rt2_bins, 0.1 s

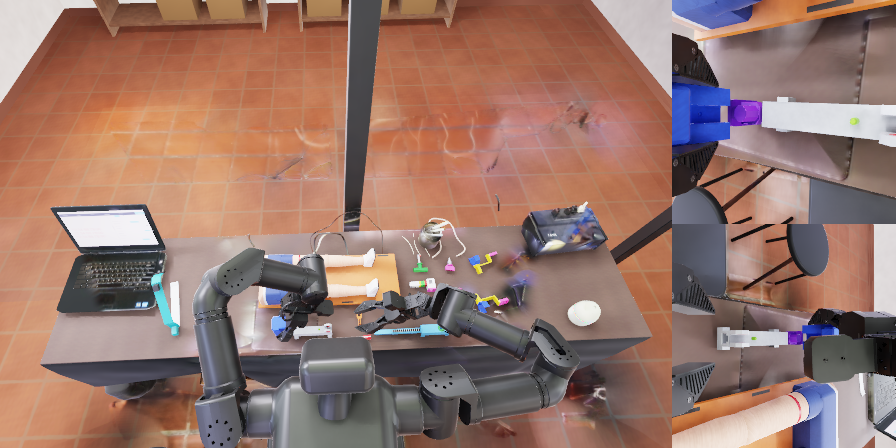R 295 -93 136, 0 76 -65, 100 0 0, 46. L 294 176 85, -3 46 -89, -100 -5 1, 52. Camera -82 -1 1339, 53 -2 -84, -4 -100 0

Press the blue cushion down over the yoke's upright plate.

0 128 128 128 128 128 128 143 128 129 127 128 128 128 159
